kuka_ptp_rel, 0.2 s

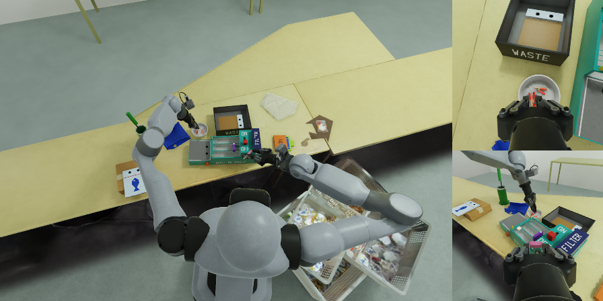R joints 19 21 -64 126 83 -27 1, 449 -43 199, 48 65 -58, 80 -60 -1, 30. L joints 152 61 -82 -37 -63 13 57, 689 265 32, 16 -34 -93, -91 -41 -1, 14. Camera -95 41 1249, 46 3 -89, 6 -100 0

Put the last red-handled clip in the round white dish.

R: GRIP(0.0)
L: PTP_REL {A1 0.26, A2 0.15, A3 -0.07, A4 0.35, A5 0.01, A6 -0.08, A7 0.08}
L: GRIP(10.0)
